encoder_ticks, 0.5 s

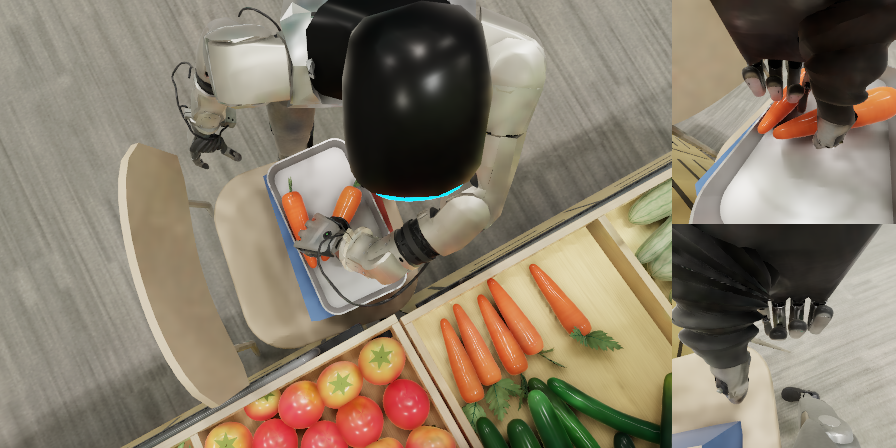R joints 0 -12 -15 48 -4 -3 -5, -47 -275 145, 30 55 -78, -1 82 57, 72, tips -17 -65 142, -16 -158 135, 5 -90 98, 16 -93 90, 31 -98 80. L joints -88 9 -88 46 85 -44 17, 154 -68 240, 16 20 -97, -50 -83 -26, 45, tips -18 78 139, -18 137 134, -3 95 93, 11 100 86, 25 101 78. Camera 230 -67 1159, -11 1 -99, 10 100 0
2043,1910,1882,2600,2006,2012,1994,72,-17,-65,142,-16,-158,135,5,-90,98,16,-93,90,31,-98,80,1051,2148,1043,2568,3019,1549,2239,45,-18,78,139,-18,137,134,-3,95,93,11,100,86,25,101,78

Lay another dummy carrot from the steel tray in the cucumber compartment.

2043,1910,1882,2600,2006,2012,1994,72,-17,-65,142,-16,-158,135,5,-90,98,16,-93,90,31,-98,80,1068,2109,1013,2666,3054,1579,2320,43,-18,78,139,-18,137,134,-3,95,93,11,100,86,25,101,78
